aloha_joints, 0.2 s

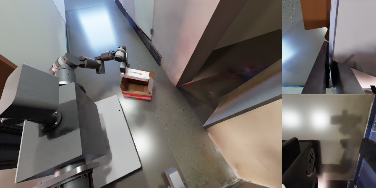R joints 146 -72 60 104 57 -137 -127, 341 -400 359, 0 0 -100, -2 -100 0, 86. L joints -117 -58 120 -116 -30 127 -8, 371 528 314, 1 29 -96, -46 -85 -26, 1. Camera 245 -207 1072, 19 46 -87, 92 -39 -1
[-2.034, -1.012, 2.102, -2.017, -0.521, 2.225, -0.133, 0.02, 2.549, -1.249, 1.041, 1.807, 0.997, -2.392, -2.213, 1.00]

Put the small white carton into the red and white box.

[-2.048, -1.031, 2.195, -1.961, -0.473, 2.246, -0.144, 0.00, 2.549, -1.249, 1.041, 1.807, 0.997, -2.392, -2.213, 1.00]
